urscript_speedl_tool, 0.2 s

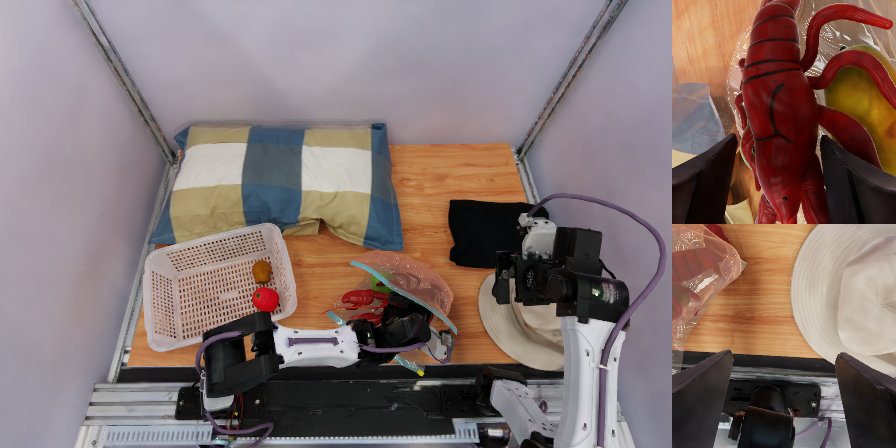R 361 747 277, -4 85 52, 100 1 6, 75. L 156 895 296, 54 59 60, -10 75 -65, 57. Camera 985, -1 87 50, 100 1 0

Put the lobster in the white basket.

speedl(in_tool([0.000, 0.000, 0.000, 0.00, 0.00, 0.00]), a=5) # right
rq_move(44) # right
speedl(in_tool([-0.003, 0.000, 0.018, 0.00, 0.00, 0.00]), a=5) # left
rq_move(97) # left
